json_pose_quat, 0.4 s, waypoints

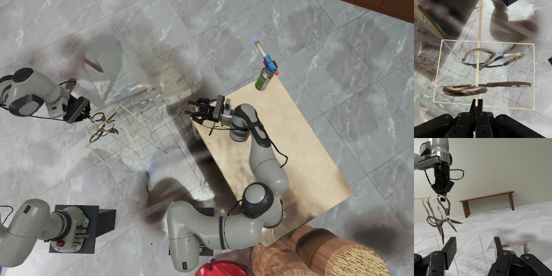R 574 -291 170, 25 97 0, 95 -24 -18, 53. L 496 169 224, -17 -24 -95, -84 55 1, 2. Camera 183 -395 1347, 20 1 -98, 2 -100 0
{"right": {"position": [0.574, -0.291, 0.170], "rotation": [0.484, -0.595, -0.380, -0.518], "gripper": 0.053}, "left": {"position": [0.496, 0.169, 0.224], "rotation": [0.135, 0.470, -0.870, 0.067], "gripper": 0.002}}

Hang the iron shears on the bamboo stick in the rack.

{"right": {"position": [0.573, -0.292, 0.170]}, "left": {"position": [0.496, 0.170, 0.075], "rotation": [0.128, 0.465, -0.874, 0.067], "gripper": 0.000}}
